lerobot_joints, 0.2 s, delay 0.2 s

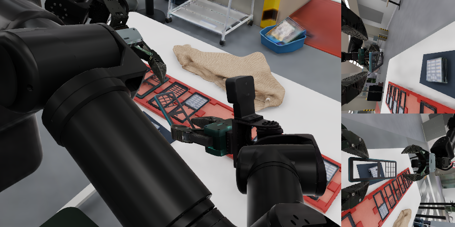R joints 14 -70 13 -116 -47 7 47, 321 -148 145, 14 90 -42, 95 -24 -21, 54. L joints -79 51 -105 -105 -116 -1 41, 339 -34 184, -23 -89 -39, 97 -16 -19, 71. Camera -182 -559 763, 55 49 -67, 67 -75 0
{"right_j1.pos": 14.2, "right_j2.pos": -69.7, "right_j3.pos": 12.8, "right_j4.pos": -116.2, "right_j5.pos": -46.7, "right_j6.pos": 7.3, "right_j7.pos": 46.6, "right_grip.pos": 57, "left_j1.pos": -78.5, "left_j2.pos": 51.4, "left_j3.pos": -105.2, "left_j4.pos": -105.1, "left_j5.pos": -116.2, "left_j6.pos": -1.3, "left_j7.pos": 41.4, "left_grip.pos": 75}

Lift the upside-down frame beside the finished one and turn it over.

{"right_j1.pos": 14.4, "right_j2.pos": -67.2, "right_j3.pos": 13.9, "right_j4.pos": -111.8, "right_j5.pos": -44.4, "right_j6.pos": 0.8, "right_j7.pos": 52.4, "right_grip.pos": 42, "left_j1.pos": -78.5, "left_j2.pos": 51.4, "left_j3.pos": -105.2, "left_j4.pos": -105.1, "left_j5.pos": -116.2, "left_j6.pos": -1.3, "left_j7.pos": 41.4, "left_grip.pos": 76}
